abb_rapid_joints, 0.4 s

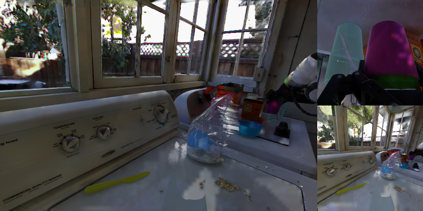R joints -17 31 -19 -107 -35 180 49, 671 -411 139, 49 -47 -73, 70 71 1, 73. Camera 347 679 313, 78 -57 -26, -57 -82 7
MoveAbsJ [-17.4,31.1,-18.6,-107.0,-34.8,180.1,49.1], vmax, fine, tool0;
g_MoveTo 72.8;

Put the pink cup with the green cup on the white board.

MoveAbsJ [-17.1,35.7,-19.4,-103.6,-34.5,180.5,49.5], vmax, fine, tool0;
g_MoveTo 32.5;
